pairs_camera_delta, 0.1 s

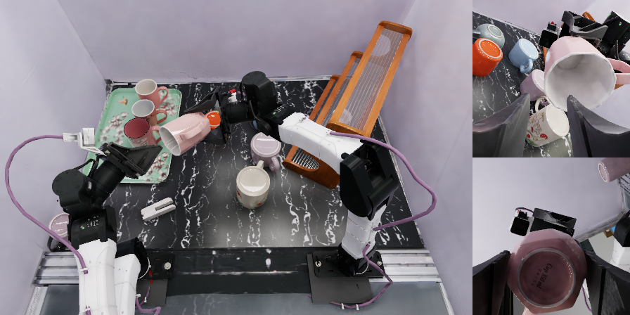R -108 -87 707, -97 12 19, 21 82 54, 76. L -209 -23 665, 51 -78 36, 57 0 -82, 39. Camera 852, -1 -51 -86

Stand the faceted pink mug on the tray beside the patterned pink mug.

R: grip=-40 | L: position x=+8 y=-20 z=+14 rotation rx=+1.0 ry=-2.6 rz=-2.8 grip=+1
